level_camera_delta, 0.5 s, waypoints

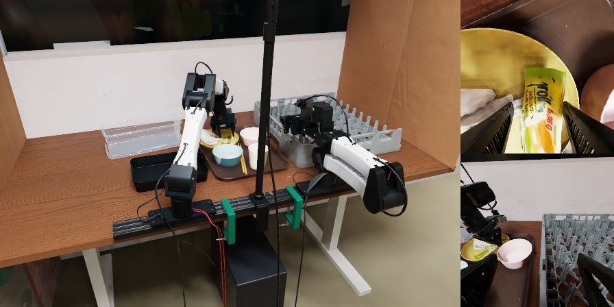R 238 509 1200, -37 7 92, 93 1 37, 91. L -13 651 1342, 21 95 22, 97 -19 -12, 55. Camera 688, 0 49 87, 100 0 0

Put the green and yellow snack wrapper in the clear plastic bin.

R500500500 L500511499498497500499
